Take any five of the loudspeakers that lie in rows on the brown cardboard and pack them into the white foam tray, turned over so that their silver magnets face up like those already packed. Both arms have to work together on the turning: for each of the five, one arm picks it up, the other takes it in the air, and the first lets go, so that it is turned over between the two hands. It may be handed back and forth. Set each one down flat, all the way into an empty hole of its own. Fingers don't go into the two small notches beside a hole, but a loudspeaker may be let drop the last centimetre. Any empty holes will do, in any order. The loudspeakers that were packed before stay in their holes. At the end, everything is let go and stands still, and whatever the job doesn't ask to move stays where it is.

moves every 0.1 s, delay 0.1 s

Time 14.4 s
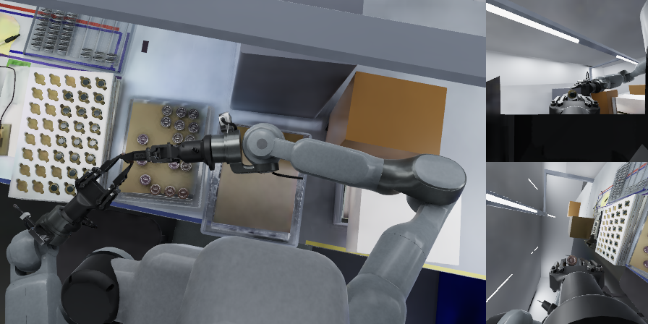C579 R434739294401509493508598517041e597720273 L436738294571482569570507429031e403725160

R518503507503500498500 L483509497498501505490
R521506508506499497500 L477514502496502508490e478489508
R521516508511498493500 L469520514494504513490e464491519
R520526508515497489500 L466526522492505517490
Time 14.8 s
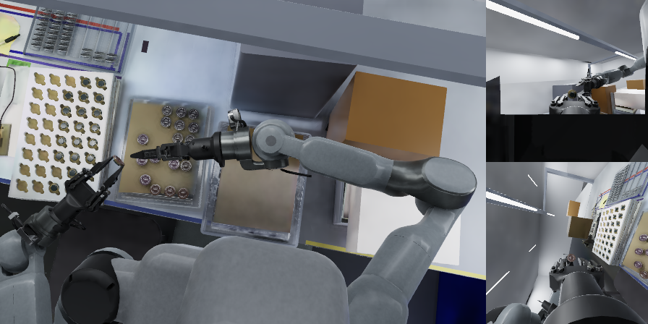C579 R440741295401513492511597523041e601717271 L429743294573490567568509427031e397723162

R517534507518496486500e504474506 L463528531492506520490
R514538506520495485500e500472510 L462529535491506521490
R513539504521494484500 L460529538491506522490
R512539503521494484500 L460529538491505522490
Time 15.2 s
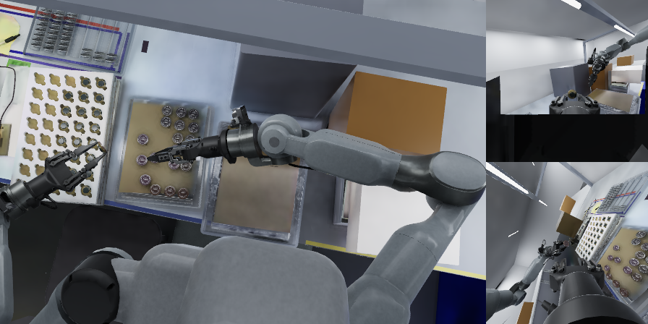C579 R447756298406534492526584548041e602710273 L415755306578521559557516420031e378719177

R512539502522494484500 L460530538491505522490
R511538501521494484500 L461529538491506522490
R511538500521494484500e490481513 L460529538490506522490e472484559
R510538500521494484500e487482514 L460530537490506522490e477482561
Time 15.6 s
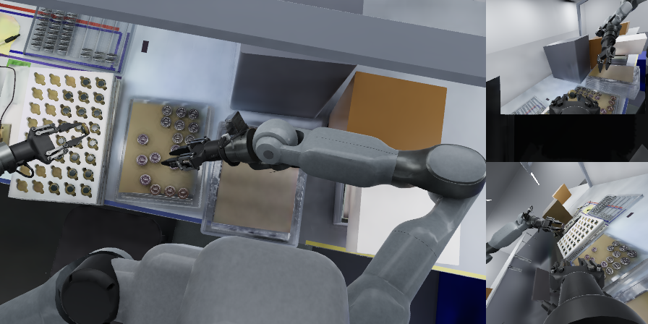C579 R452773300417555500538557573041e600704276 L399768320571552548544521412031e363711199

R511539499521493484500 L461529537491506521490
R510539499521493484500 L461530537490506522490
R508541499519494485500 L460531536490505522490
R505541498517494486500 L459531536490505522490
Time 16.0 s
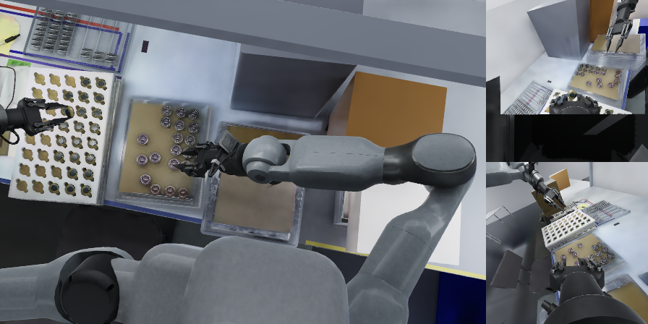C579 R457789302431571514541522589041e594701281 L384780335554578532529519406031e355701226

R500543498512495490500 L458532535489505522490
R496544497509496493500 L458531536489506523490
R494539500505498496500 L460532532490506522490
R492532499 L462534528491505522490
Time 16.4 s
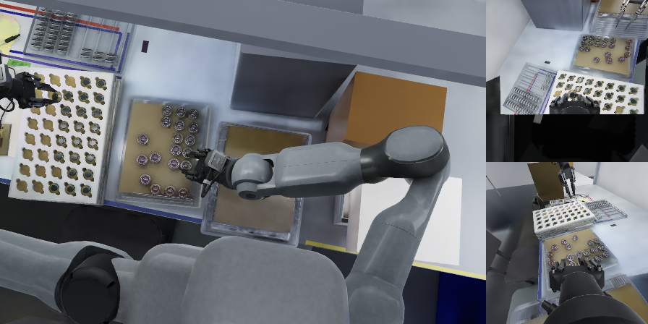C579 R458806302439576524537501593041e585705285 L369792350530594516515512402031e358689256

R494517501 L469533519491504519490
R498507499e500512497 L477531514492504517490
Re504510495 L485526507495502512490
L491521502496501509490
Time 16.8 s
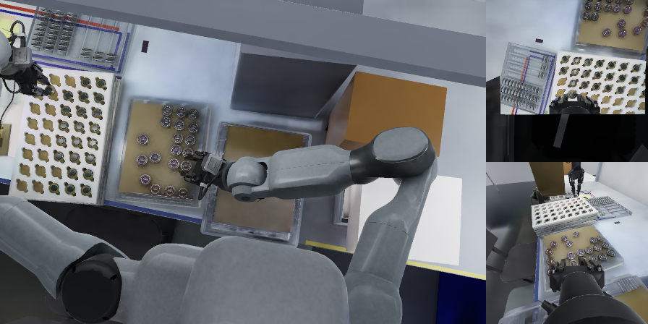C579 R456812302440576524536500593041e582710286 L360805358506600503506503400031e369686279

L495511499498501505490
L499503500
hold
hold
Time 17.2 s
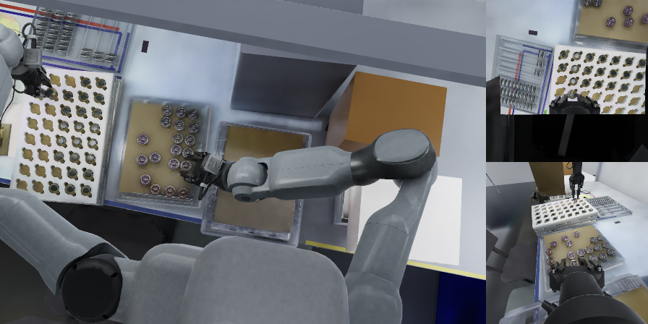C579 R456812302440576523536500593041e583711285 L358809358500600501505501400031e372688283

hold
R496504502 L498502500
R492510503500500499500 L498504500
R487515504 L498506499
R484517503 L499507500
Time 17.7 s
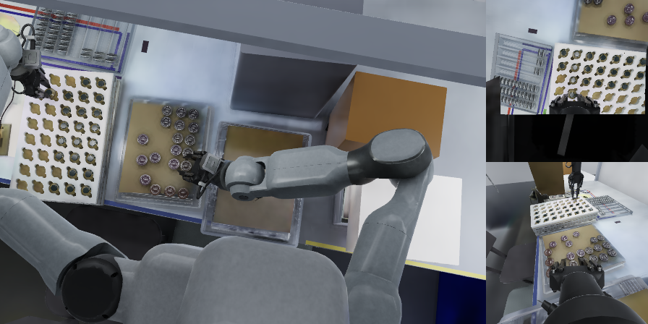C579 R454814303440577524537500593041e581713286 L357810357500600501505501400031e372688283

R486516503e488520499 L500507501
R488514502e491520497 L500506501
R491511502 L501504501
R492509501 L501503501
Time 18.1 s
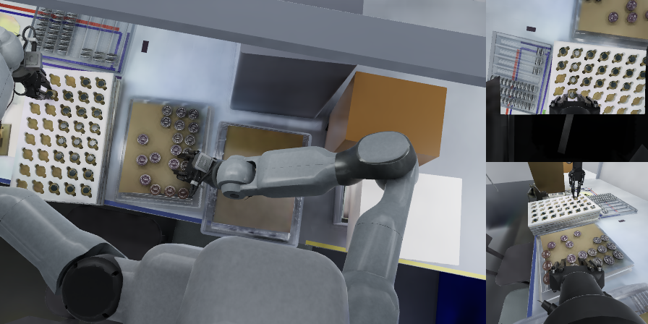C579 R450820305440577524536500593041e576719286 L357812357500600501505501400031e372689284

R494506501 L502502501
R496504500 L502501501
R498502500501499500460e501508496 L501501501500500499514
R499501499500499500460e502508496 L501501501500500499509
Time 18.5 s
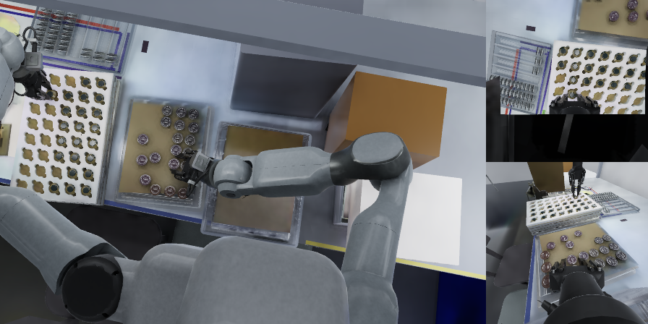C579 R448822305440577524536499593036e574721286 L357813357500600501505501400032e373690284

R500501499499500500470 L501500501500500500507
R501501500500501499470
R501501500500501499470
hold
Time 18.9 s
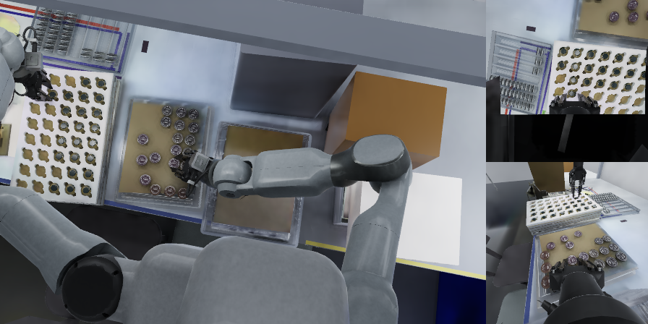C579 R448822306441577524536499593031e575722285 L357813358500600501505501400039e373690285

hold
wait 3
R500495499 L500494499
R500488500 L501488499
R498476501498500502490 L505481492502498496507
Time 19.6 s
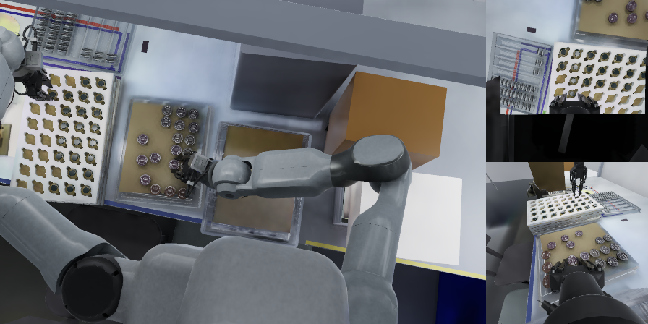C579 R448822305441577523536500593031e575722285 L357812358500600501505501400039e373689284

R497466504497502505490 L510477485503497493507
R496457503492503508490 L518472475505495488505
R495453500487504511490 L529470470507495483500
R493448502484506514490 L535469463509494480500
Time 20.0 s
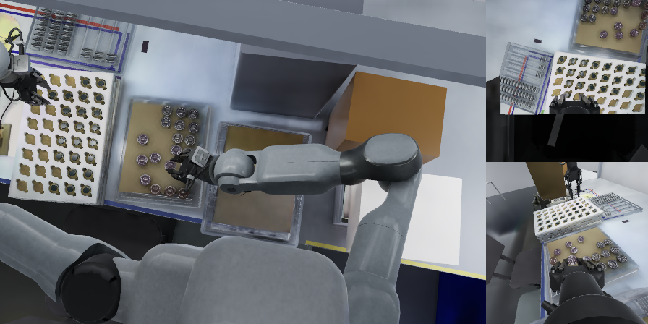C579 R446809302436575516537513592031e580718284 L362801351512599507511506401046e363687267

R493447501482507516490 L538469460510493478500
R493447500481507516490 L541468460511493477500
R493447501480507516490e518491492 L539467461511493478500
R492448499480507516490e515492493 L539466461511493478500
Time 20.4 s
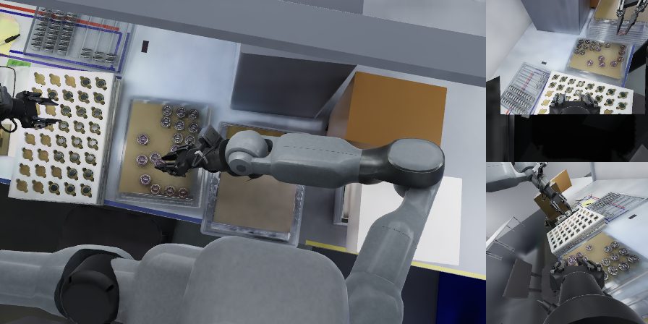C579 R442788299422562501538546580031e588716281 L375789335539589523524514404046e355699233

R493448501481507516490 L538466461510493478500
R493448500481507516490 L536467460510493479500
R493449498480507516490 L535467460511493479500
R492449497480507516490 L536467458511493479500
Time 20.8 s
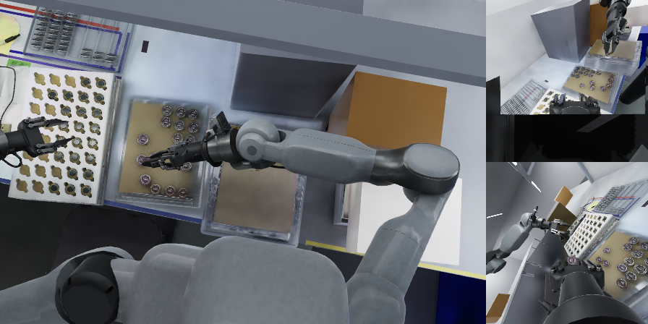C579 R438767297410543493531576558031e593716278 L390776319560569541540518410046e362714203

R492450497480507516490e508502493 L535468458510493479500
R492453496481506516490e506501495 L535468458509493479500e543511440
R494457496483505514490 L534469458509493479500e547505443
R495466498486504511490 L533469457510492479500
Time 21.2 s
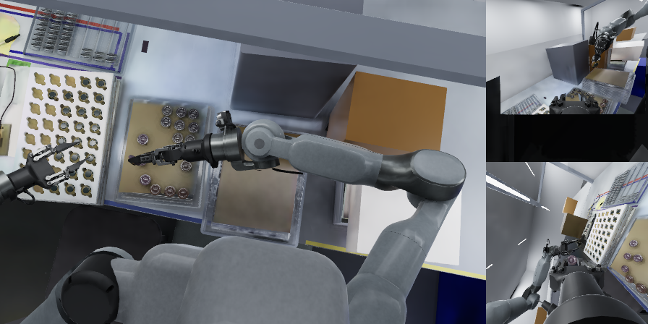C579 R435748295402519492516594530031e596718275 L404762303572541556554517418046e379722178

R496473498490503508490 L534469457510492479500
R498486500495502504490 L535471465509494479500e551495460
R500494501 L535471473510495479500e540489469
R501499503 L532475485510496482500
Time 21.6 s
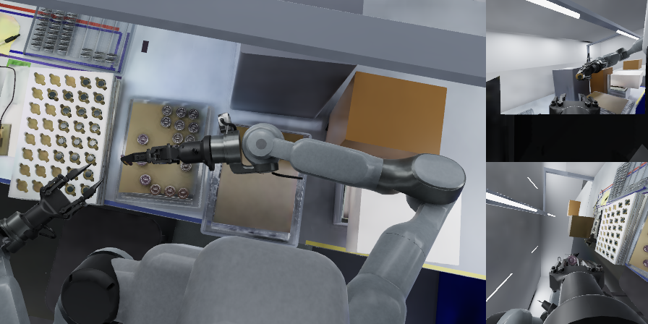C579 R433739293401509493508598517031e596720273 L417749288573509567567511426046e400723160

R501499503 L530479495509498484500
R501499503 L525482507509500488500e498501501
R500499502 L520487511507500491500e487499506
L511495506503501495500
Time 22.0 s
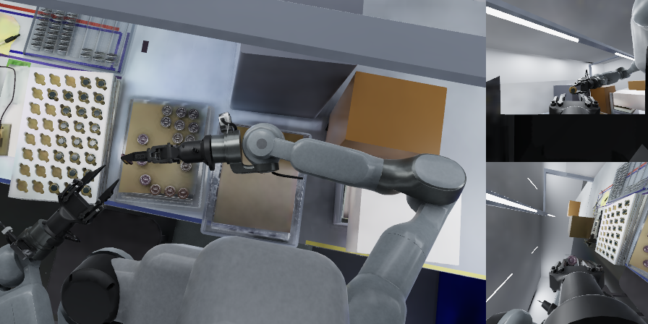C579 R434739294401509493508598517031e597720273 L427741287571487569571508430046e407723157

L504499501
hold
hold
hold
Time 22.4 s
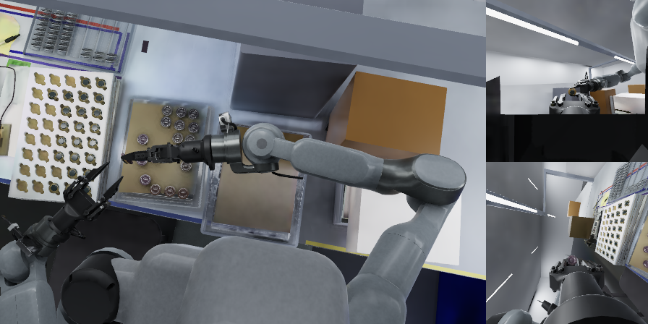C579 R434739294401509493508598517031e597720273 L429740288571482568570507429046e405724158

hold
L505499504
L509498508
L513497510
L514496511e491498504
L512497509e490495504
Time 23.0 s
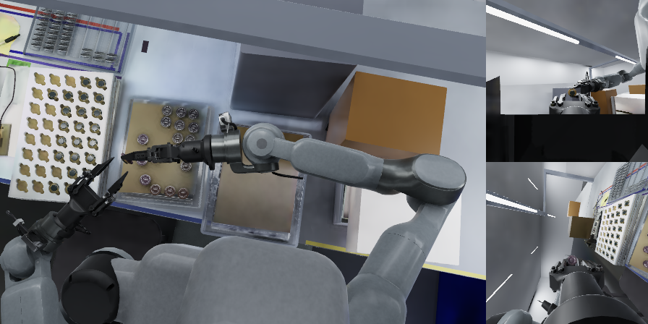C579 R434739294401509493508598517031e597720273 L433740292570482569571507430046e404725159

L510498505
L506499503
L504499503
L502500502500500500460
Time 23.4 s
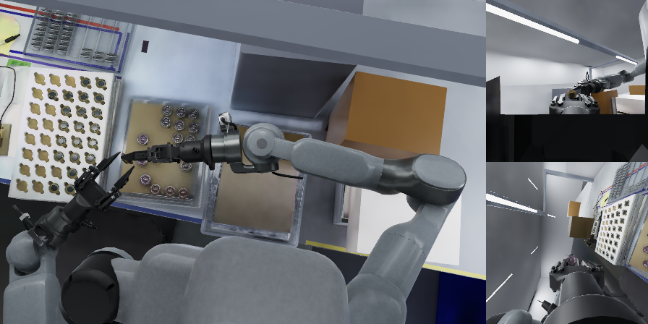C579 R434739294401509493508598517031e597720273 L436739294571482568570507429046e402724160

L501500501500500500460
L500500500500500500466e497496500
L501500500500500501470e497496500
L501501500499500501470
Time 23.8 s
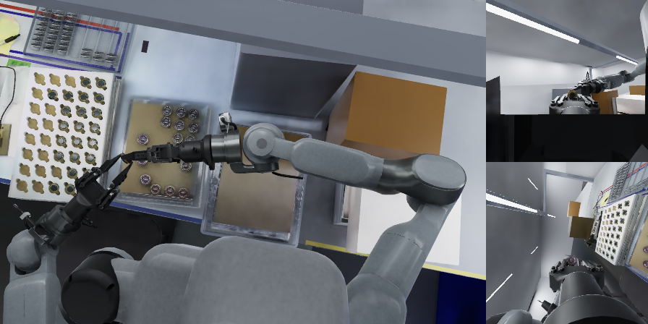C579 R434739294401509493508598517031e597720273 L436739294570482569570507429031e401724160

L501500500499500500470
hold
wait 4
R500500500500500500514
R500500500500500500514
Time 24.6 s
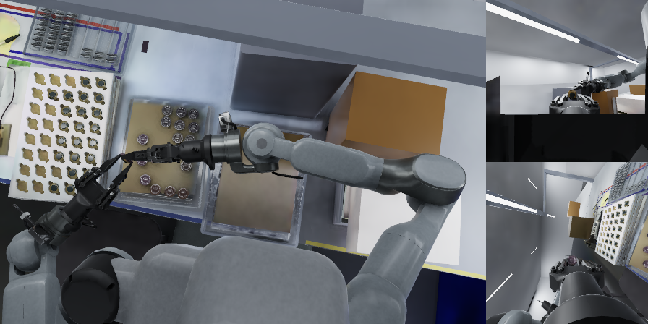C579 R434739294401509493508598517031e597720273 L436739294570483569571506430031e401723160

R500500500500500500512
hold
L498501500
hold
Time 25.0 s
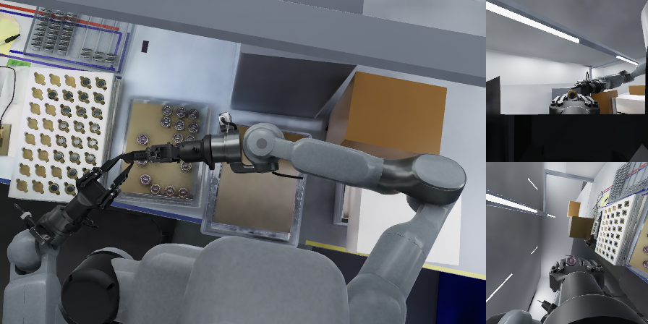C579 R434739294401509493508598517043e597720273 L436739294571483569570506429031e401723160

hold
R506499501 L494501497
R511499503 L489503494500500501490
R517502505503500499500 L480511498498501506490
R519506506505499497500 L473516502496502509490
R519514503509497494500 L466523513493504515490
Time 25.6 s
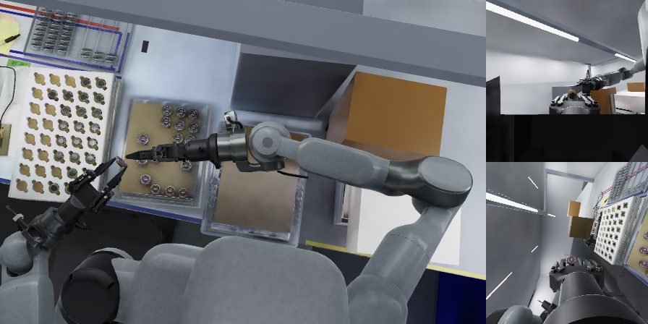C579 R438739294401510492509598520043e599719272 L431741293572487568569508428031e398721161

R519521501512496492500 L461529522491505519490
R516530498516495490500 L458531530490506522490
R513535496519494488500e502477507 L456533533489506524490
R511537493520493487500e500474510 L456533535490506524490e457490548
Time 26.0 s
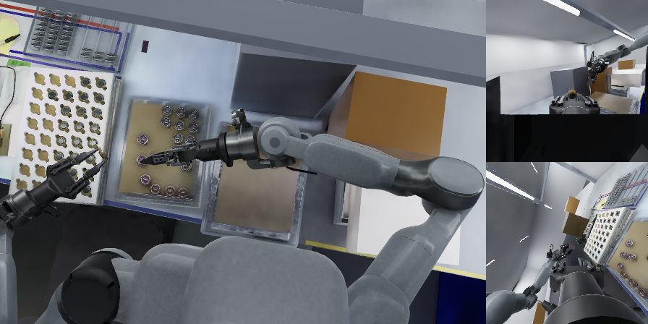C579 R444749294403524489518590539043e602714271 L416753301577517561559515421031e381717173

R511536491521492487500 L455532535490506524490e462490550
R510536490520492487500 L456532535490506524490
R510537490520492487500 L456531535490506524490
R509536490520492487500 L456533534489506523490
